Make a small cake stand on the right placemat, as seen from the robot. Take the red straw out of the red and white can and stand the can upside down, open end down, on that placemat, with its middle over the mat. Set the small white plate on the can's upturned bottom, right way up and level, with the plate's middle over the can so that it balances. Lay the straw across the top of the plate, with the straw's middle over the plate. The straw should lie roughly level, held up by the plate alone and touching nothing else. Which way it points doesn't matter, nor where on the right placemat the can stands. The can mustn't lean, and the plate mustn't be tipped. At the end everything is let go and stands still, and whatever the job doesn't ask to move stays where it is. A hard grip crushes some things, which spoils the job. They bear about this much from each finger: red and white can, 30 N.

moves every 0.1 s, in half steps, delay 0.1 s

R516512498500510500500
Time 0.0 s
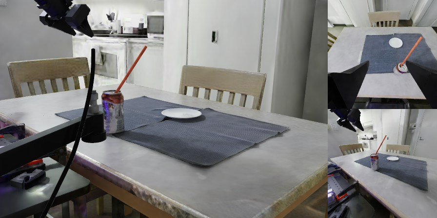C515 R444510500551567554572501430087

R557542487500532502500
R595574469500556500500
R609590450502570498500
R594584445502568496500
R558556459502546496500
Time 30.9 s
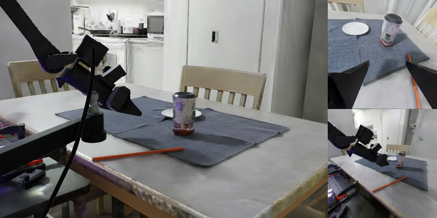C515 R483560471576558527544483412087

R519498528478480498500
R525498537474474498500
R528500545468470497500
R529500553464466495500
R528502559460460494500
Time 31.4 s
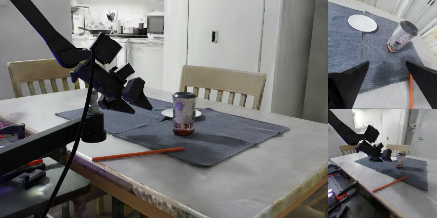C515 R489560479572563530561465429087

R530504563458458494500
R528504565457456492500
R526506569457454492500
R524504569459452490500
R518506568459452490500
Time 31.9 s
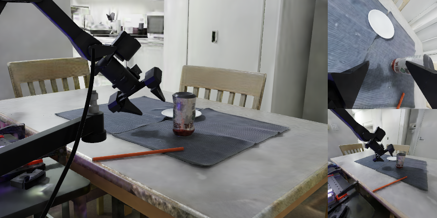C515 R496561496563570534578443474087

R514508566461452490500
R510510563463454492500
R506510559467458493500
R503508553471462491500
R502508544477466492500
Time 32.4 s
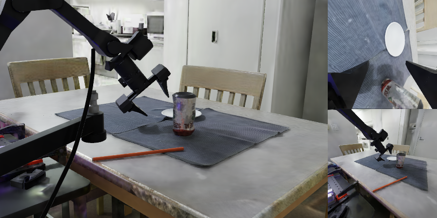C515 R499564511554577535574437524087

R501506536480472494500
R499504526486480497500
R500504516492488497500
R499502508
hold
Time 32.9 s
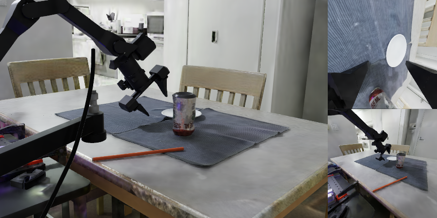C515 R499565519550579536565439545087

hold
hold
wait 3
R502502502500500500460
R506506501500502502460
R512514505500500502460
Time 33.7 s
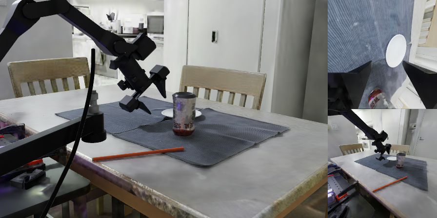C515 R500565519550579536565439545060

R513520507500500500466
R513518507500500500488
R513518507500500500494
R510512503500500500506
R506512505
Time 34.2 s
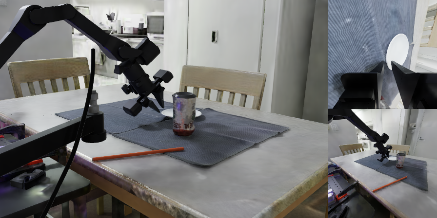C515 R502569521549579536565439545017

R508512505
R509512507
R508514505
R508512505
R505510507
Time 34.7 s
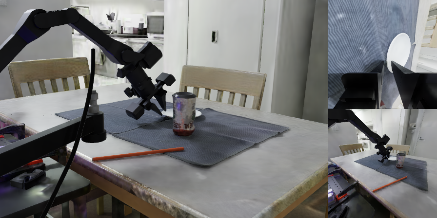C515 R504572522549579536565439545017

R506508505
R504506502
R504506504
R506506505
R508508505
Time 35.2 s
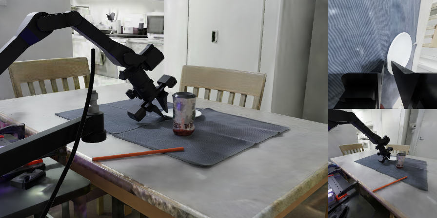C515 R506574523550579536565439545017

R505506507
R506506505
R506506503
R506506505
R506506505
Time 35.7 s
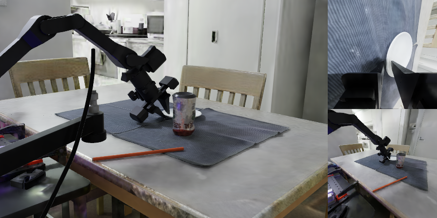C515 R507575524550579536565439545017

R506508505
R502506502
hold
hold
hold
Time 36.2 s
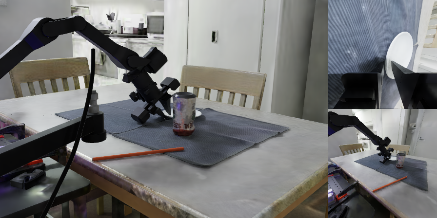C515 R508576524550579536565439545017

R500500502500500500493
R498502500500500500493
R500502500498500500492
R500502500498500500493
R502500500500500500494
R500500500500500500495
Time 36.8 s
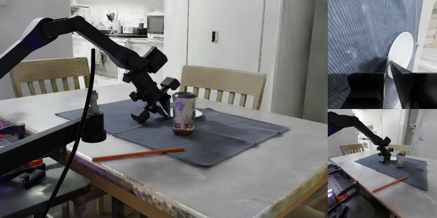C515 R508576524549579535565439545007

R500502498500500500495
R500492498505500492493
R500478500511500485493
R500470500514500477493
R502466500516500475494
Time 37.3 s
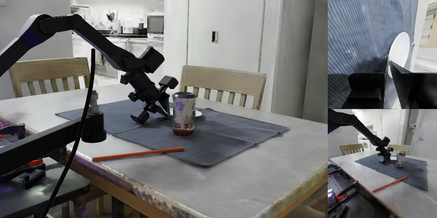C515 R508574524555574539561433542005

R500470500514500477495
R500468502516500477500
R500466500519500474500
R500474502516500479497
R502482500507500489498
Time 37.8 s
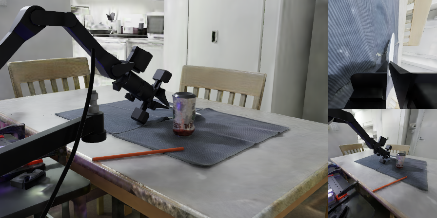C515 R508567524568556548546417532002

R502492500
R500496502
R500496502
R500496502
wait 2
R501482488502504496498
R504438458505512490498
R504396416508522483498
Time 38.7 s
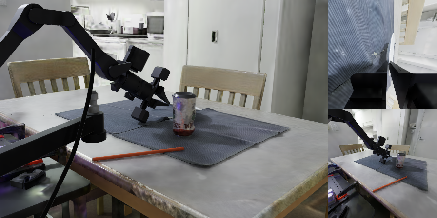C515 R508563523571551549542414529002

R500372394512528479498
R490388399512526481498
R489428431507518487498
R493470469503508494498
R497494494
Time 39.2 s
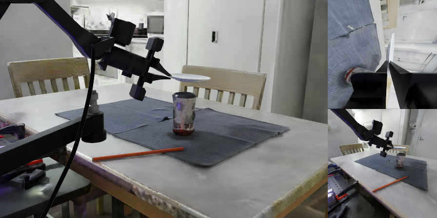C515 R509538502586536537533407516002

hold
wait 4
R499502486
R497506447502504496498
R489512405503508494498
R481514384503510492498
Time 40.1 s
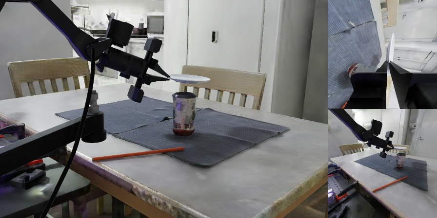C515 R507539496587535535533406514002

R474512395501508492498
R478506432501506494498
R489504473
R498500496
hold
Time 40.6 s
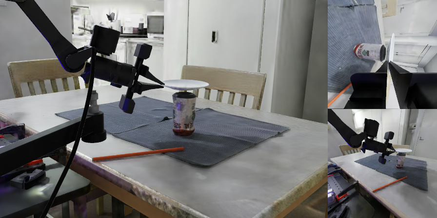C515 R503540478590531531529405511002

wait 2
R500502502
R502506502
R502508502
R502512500
R502510500
R502510500
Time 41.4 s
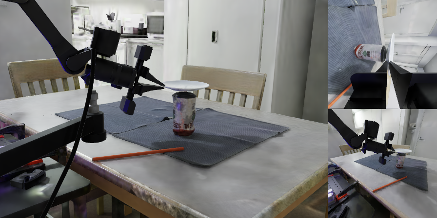C515 R504541478590530531528405511002

R500510500
R500512500
R500512500
R500512498
R500508498
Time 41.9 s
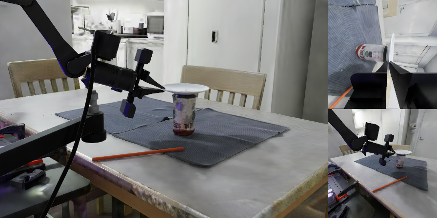C515 R504543478590530531528405511002

hold
hold
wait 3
R500500502500500500524
R500500502500500500524
R500500500500500500519
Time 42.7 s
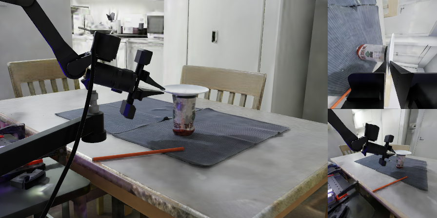C515 R504544478590530532528405511017

hold
hold
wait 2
R494500481508504503500
R477506442525516508500
R466508410539528512500
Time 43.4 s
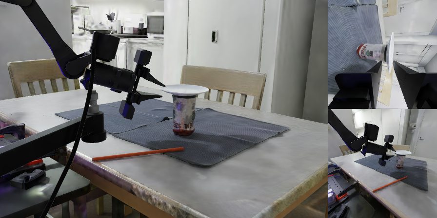C515 R503544475590530530530405506026

R467506424535524509500
R483504464516512504500
R495502491
R500500500
hold
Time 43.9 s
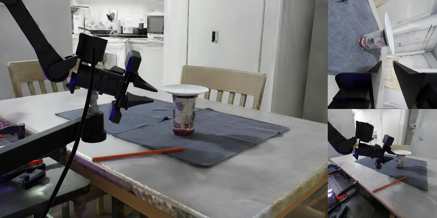C515 R498545464593530523534407485026

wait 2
R500502498504500502500
R501510492509502509500
R502522482518508518500
R502532476528512527500
R499542468535516534500
R494550461541520538500
